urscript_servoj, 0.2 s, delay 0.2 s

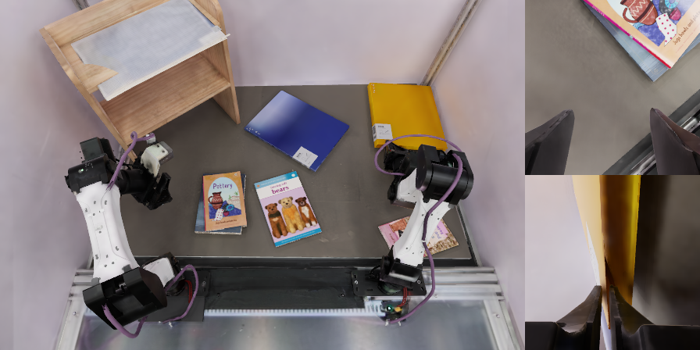R joints -16 119 33 70 -2 89, 454 -390 38, 93 -22 -29, -28 6 -96, 6. L joints 24 62 67 -77 37 62, 206 315 210, 45 -45 -77, -69 -72 1, 59. Camera -166 12 954, 48 4 -87, 0 -100 -4
servoj([-0.2750, 2.0805, 0.5842, 1.2175, -0.0373, 1.5547]) # right
rq_move(237) # right
servoj([0.4178, 1.0853, 1.1738, -1.3482, 0.6382, 1.0790]) # left
rq_move(86) # left

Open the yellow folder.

servoj([-0.2926, 2.0179, 0.4603, 1.3999, -0.0615, 1.5026]) # right
rq_move(255) # right
rq_move(83) # left
